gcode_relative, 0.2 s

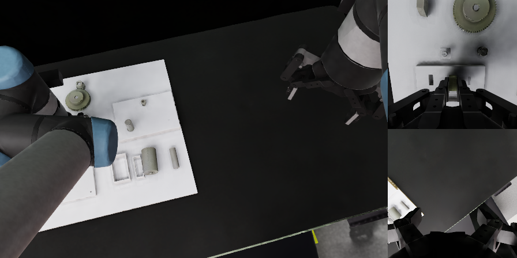R 334 -251 306, 1 1 -100, -67 -74 -2, 85. L 522 213 38, 1 0 -100, -1 -100 0, 11. Camera 149 4 760, 40 -11 -91, -26 -96 0

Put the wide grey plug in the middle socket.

T2 G91 G1 X-1.1 Y0.0 Z0.0 A0.0 B0.0 C0.0 S26.3
